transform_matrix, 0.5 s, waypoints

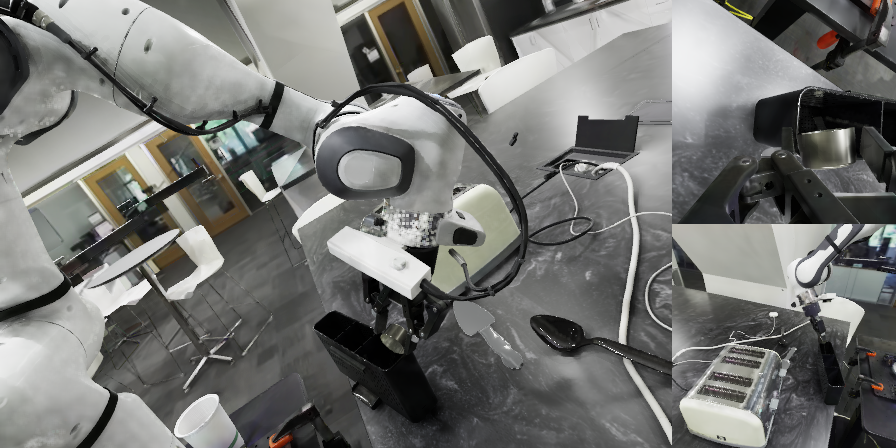R 391 -7 139, -51 23 -83, -31 85 43, 53. Camera 333 -548 505, 12 95 -30, 83 -26 -49
matrix: -0.800 -0.315 -0.511 0.391 -0.481 0.846 0.232 -0.007 0.359 0.431 -0.828 0.139; gripper: 0.053

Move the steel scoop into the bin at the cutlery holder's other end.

matrix: -0.807 -0.328 -0.492 0.389 -0.478 0.851 0.217 -0.003 0.348 0.410 -0.843 0.135; gripper: 0.002
